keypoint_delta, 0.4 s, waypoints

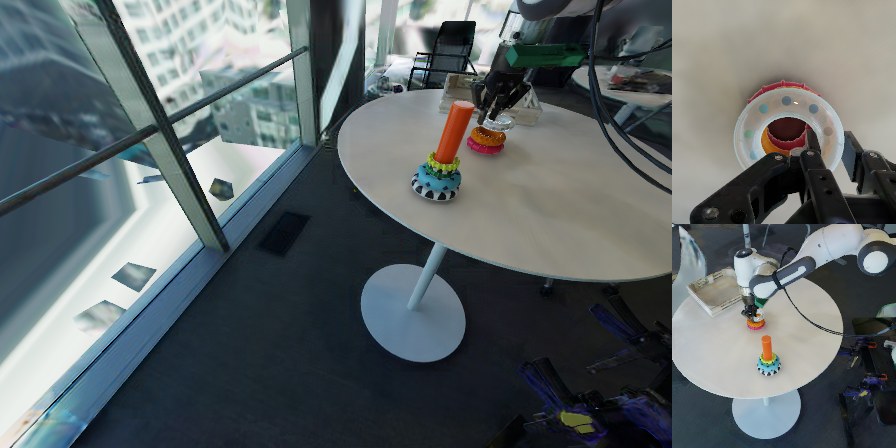R 394 289 658, 1 100 -1, -100 1 -1, 23. Camera 378, 1 72 69, 100 -1 0

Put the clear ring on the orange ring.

R498522510476500502521500501
